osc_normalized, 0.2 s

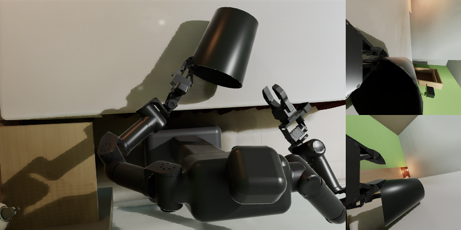R 305 -251 882, 86 50 3, -11 25 -96, 51. L 445 37 726, 84 -52 -18, -52 -85 1, 8. Camera 314 363 2147, -7 -16 -99, -5 -99 16

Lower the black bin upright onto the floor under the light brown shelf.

[0.000, 0.000, 0.000, 0.000, 0.000, 0.000, -0.10, -0.007, 0.181, 0.079, 0.034, 0.119, -0.078, 1.00]
